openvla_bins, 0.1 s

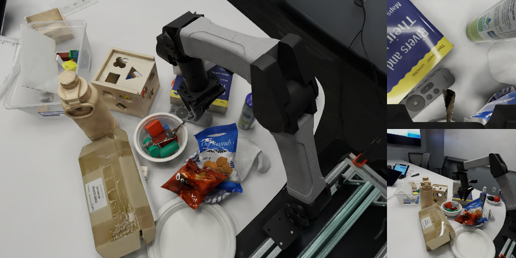R -1 -46 704, 26 50 83, 52 65 -55, 40. Camera 701, 0 -45 -89

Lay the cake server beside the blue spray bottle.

128 129 130 127 129 128 138
